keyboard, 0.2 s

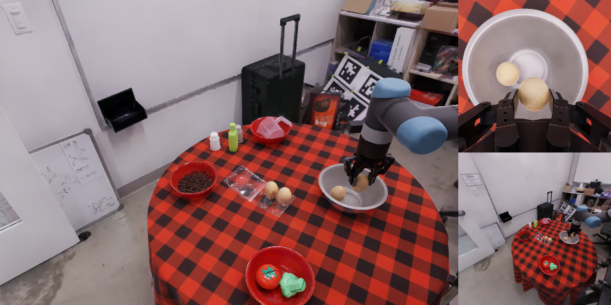R 360 601 618, 0 100 0, 100 0 3, 40. Camera 712, -3 62 79, 100 4 0

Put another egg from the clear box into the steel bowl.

> f20 x40
